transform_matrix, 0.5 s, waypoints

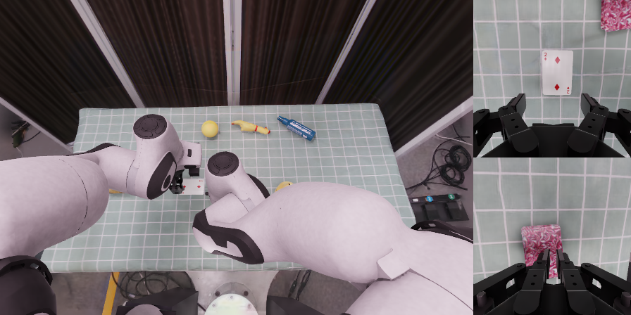R 347 42 46, -15 -1 -99, -98 -10 15, 10. L 448 200 86, 0 0 -100, -99 -11 0, 70. Camera 189 -4 894, 39 4 -92, 9 -100 0
right matrix: 0.103 -0.984 -0.146 0.347 -0.995 -0.102 -0.008 0.042 -0.007 0.146 -0.989 0.046; gripper: 0.010
left matrix: 0.107 -0.994 -0.003 0.448 -0.994 -0.107 -0.004 0.200 0.004 0.003 -1.000 0.086; gripper: 0.070

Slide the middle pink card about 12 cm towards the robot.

right matrix: 0.080 -0.986 -0.149 0.353 -0.997 -0.079 -0.012 0.047 0.000 0.150 -0.989 0.023
left matrix: 0.092 -0.996 -0.002 0.402 -0.996 -0.092 0.002 0.265 -0.003 0.001 -1.000 0.197
